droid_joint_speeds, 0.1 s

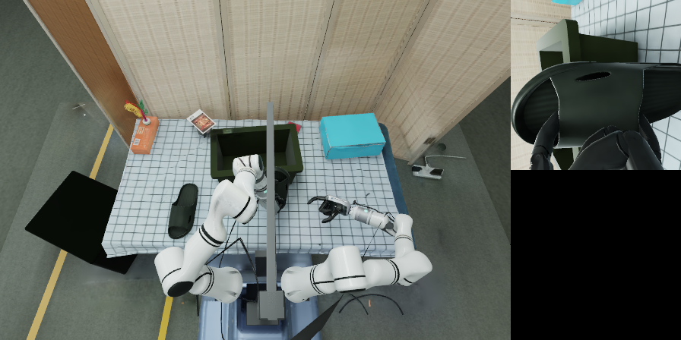R joints 5 -91 70 -52 -29 -74 -31, 273 -231 183, -30 90 32, 85 41 -34, 95, tips -30 72 138, -37 152 143, -34 80 86, -46 80 70, -60 81 55. L joints -146 -83 55 -74 -55 -63 -139, 359 -68 215, 83 -7 -56, -56 2 -83, 80, tips 35 79 131, 50 146 141, 45 79 82, 56 80 65, 68 77 50. Camera -99 15 1277, 46 0 -89, -1 -100 -1

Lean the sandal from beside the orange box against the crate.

[0.00, 0.00, 0.00, 0.00, 0.00, 0.00, 0.00, 0.03, 0.000, 0.000, 0.000, 0.000, 0.000, 0.000, 0.000, 0.000, 0.000, 0.000, 0.000, 0.000, 0.000, 0.000, 0.000, 0.10, -0.13, 0.02, 0.26, 0.01, -0.09, -0.29, 0.66, 0.000, 0.000, 0.000, 0.000, 0.000, 0.000, 0.000, 0.000, 0.000, 0.000, 0.000, 0.000, 0.000, 0.000, 0.000]
